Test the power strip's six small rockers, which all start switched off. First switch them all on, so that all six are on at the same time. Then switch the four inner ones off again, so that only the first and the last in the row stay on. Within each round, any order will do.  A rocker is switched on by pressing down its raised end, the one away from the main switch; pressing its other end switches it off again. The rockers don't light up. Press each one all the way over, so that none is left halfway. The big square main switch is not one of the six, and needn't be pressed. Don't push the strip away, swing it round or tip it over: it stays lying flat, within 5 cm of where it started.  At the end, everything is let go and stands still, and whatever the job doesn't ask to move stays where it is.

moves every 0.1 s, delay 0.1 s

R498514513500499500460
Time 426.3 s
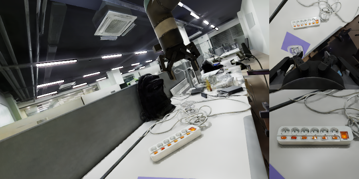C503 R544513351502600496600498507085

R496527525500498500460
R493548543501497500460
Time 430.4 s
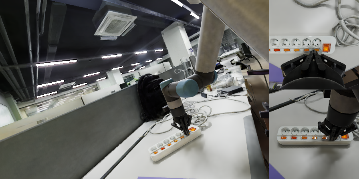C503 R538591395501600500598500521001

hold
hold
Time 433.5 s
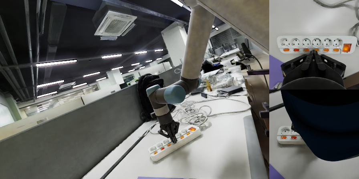C503 R517591391501600500598499521001

R458491491
R459496492
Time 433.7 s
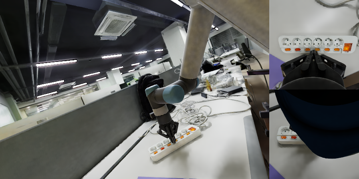C503 R516591390501600499598499521001

R465502493
R479505496
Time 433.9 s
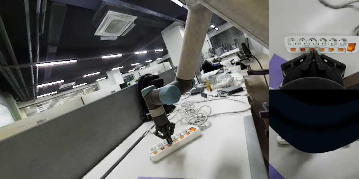C503 R510590389501600500598499521001

R491506498
R497504500
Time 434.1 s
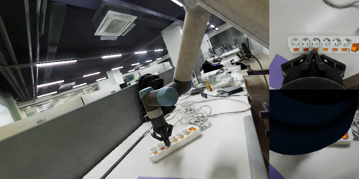C503 R508591389501600500598499521001

R499502501
hold
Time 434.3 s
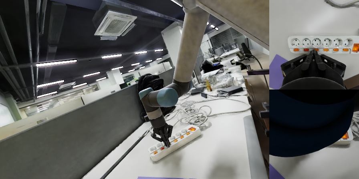C503 R507591388501600500598499521001

hold
hold
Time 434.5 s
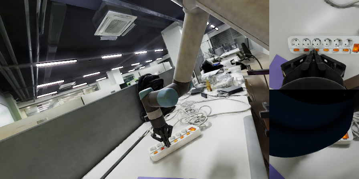C503 R507591389501600500598499521001

R494494498
R489489497
R473490494
R458491491
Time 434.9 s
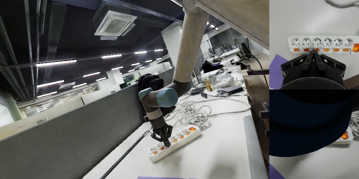C503 R507591388501600500598499521001

R459496492
R464502493
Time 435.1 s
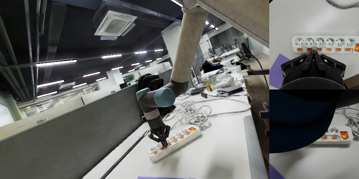C503 R503590387501600500598499521001

R479505496
R491506498
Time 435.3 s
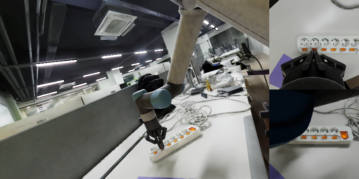C503 R498590387501600500598499521001

R497504500
R499502500
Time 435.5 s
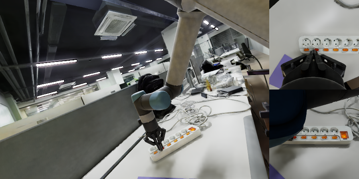C503 R497591386501600500598499521001

hold
hold
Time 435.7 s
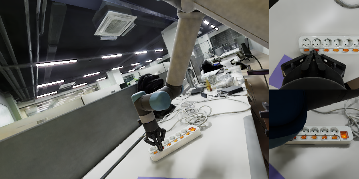C503 R497591386501600500598499521001

R494494498
R489489497
R473490494
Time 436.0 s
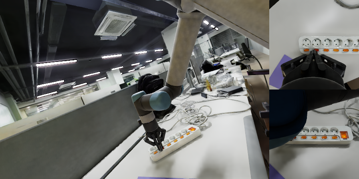C503 R497591386501600500598499521001

R458491491
R459496492
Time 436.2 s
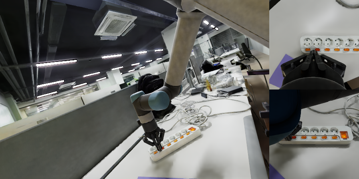C503 R495591386501600499598499521001

R465502493
R480505496
